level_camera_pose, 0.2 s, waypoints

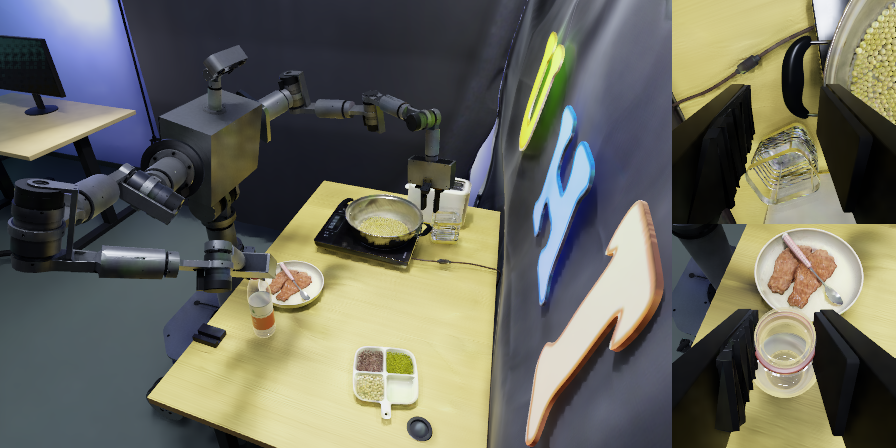R -210 707 801, 5 78 62, 100 -1 -7, 28. L 312 717 1151, 7 99 -11, -82 12 56, 34. Camera 939, 0 56 83, 100 0 0
R448677450505578562600499493028 L578679538507599489418512556034

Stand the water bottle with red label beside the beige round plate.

R447678450505578562600499492027 L578679538507599489418512555032
